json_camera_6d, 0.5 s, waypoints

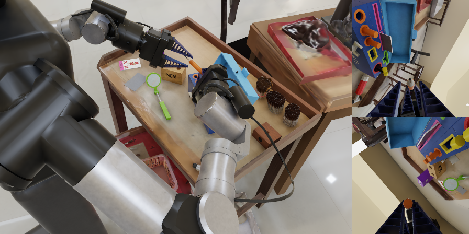R 79 -131 916, -3 -47 88, -53 76 39, 14. L 36 -172 943, 92 31 23, 39 -74 -56, 32. Camera 853, 0 -62 -79
{"right": {"position": [0.079, -0.131, 0.916], "rotation": [0.849, 0.456, 0.269, -0.528, 0.755, 0.387], "gripper": 0.014}, "left": {"position": [0.036, -0.172, 0.943], "rotation": [0.003, -0.602, 0.799, 0.389, -0.735, -0.555], "gripper": 0.032}}

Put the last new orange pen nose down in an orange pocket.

{"right": {"position": [0.076, -0.146, 0.934], "rotation": [0.990, 0.124, 0.067, -0.140, 0.910, 0.391], "gripper": 0.000}, "left": {"position": [-0.085, -0.213, 0.913], "rotation": [0.004, -0.602, 0.798, 0.390, -0.734, -0.556], "gripper": 0.033}}
